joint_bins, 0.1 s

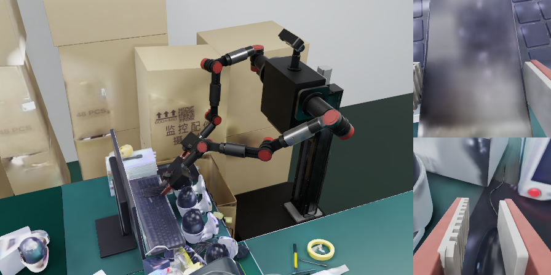R joints -4 105 98 77 5 -47 -11, 557 -94 122, 79 24 -56, 28 -96 -1, 17. L joints -135 -116 118 -37 20 52 -37, 697 92 129, 65 -11 -76, -16 -99 1, 56. Camera 957 1411 1335, -28 -78 -56, -94 34 0

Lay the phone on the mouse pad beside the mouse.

128 128 128 128 128 128 128 60 130 128 128 122 128 133 130 54
